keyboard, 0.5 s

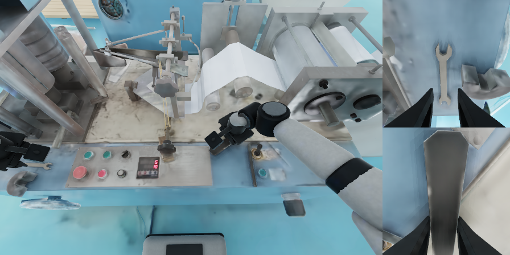R 145 538 262, 1 100 0, -55 1 84, 29. L -508 488 165, -16 99 2, -5 1 -100, 26. Camera 561, 0 87 50, 100 0 0

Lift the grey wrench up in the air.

R> d7 r33 s4 x29 L> a58 f10 w8 e1 j3 z4
